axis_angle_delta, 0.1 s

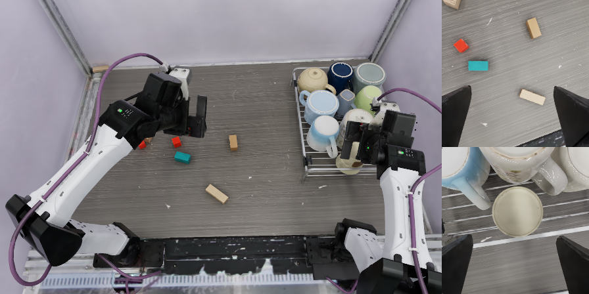R 234 -361 174, 66 -12 -74, -18 -98 -1, 89. L 280 113 270, 64 -30 -71, -29 -95 13, 89. Camera -178 0 942, 50 3 -87, -1 -100 -5

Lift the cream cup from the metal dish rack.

right position: 0.8 -0.5 0.0; rotation: -0.33 -0.87 0.36 2.7
